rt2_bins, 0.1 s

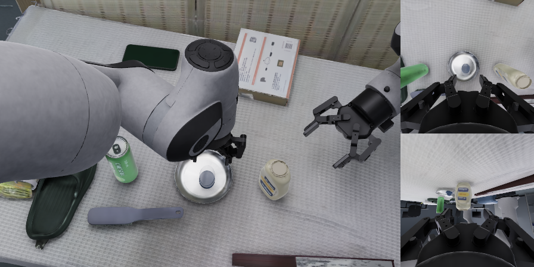R 531 -216 129, -69 59 -42, -66 -75 1, 85. L 455 6 122, 0 -3 -100, 14 -99 3, 60. Camera 106 -64 867, 47 13 -87, 26 -97 0

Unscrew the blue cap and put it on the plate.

0 128 128 128 128 128 128 0 128 128 127 129 128 128 76
